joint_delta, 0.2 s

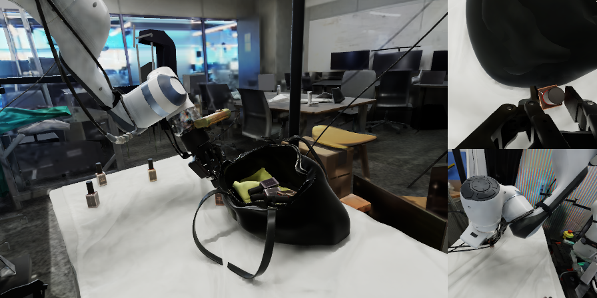R joints 15 33 2 -102 -44 134 -72, 673 117 73, 25 -43 -87, -87 -50 -1, 34. Camera 317 -473 397, 51 80 -32, 83 -55 -4

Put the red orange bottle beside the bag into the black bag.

R496494502492501504495501
